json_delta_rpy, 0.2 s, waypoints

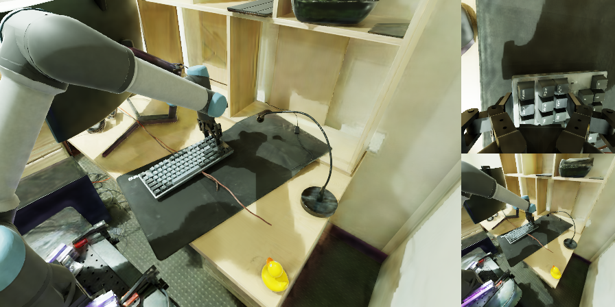R 703 73 48, -5 -22 -97, -22 -95 22, 66. Camera 106 -467 668, 61 45 -65, 60 -80 0

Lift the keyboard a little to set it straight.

{"arm": {"position": {"x": -20.1, "y": -114.6, "z": -3.0}, "rotation": {"roll": -0.2, "pitch": 0.3, "yaw": -9.9}, "grip": 0.31}}
